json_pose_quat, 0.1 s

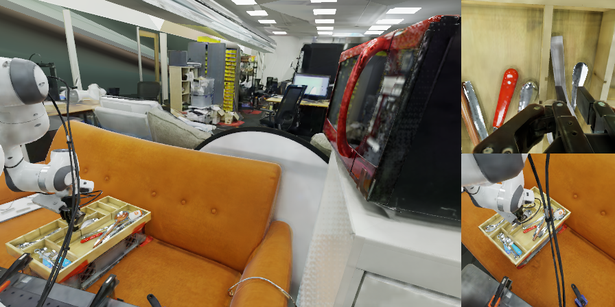R 499 327 163, -6 2 -100, 15 99 1, 18. Camera -134 -465 838, 92 19 -35, 22 -97 6
{"arm": {"position": [0.499, 0.327, 0.163], "rotation": [0.029, -0.075, -0.997, -0.008], "gripper": 0.018}}

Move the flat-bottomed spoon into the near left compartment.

{"arm": {"position": [0.502, 0.328, 0.150], "rotation": [0.028, -0.062, -0.998, -0.015]}}
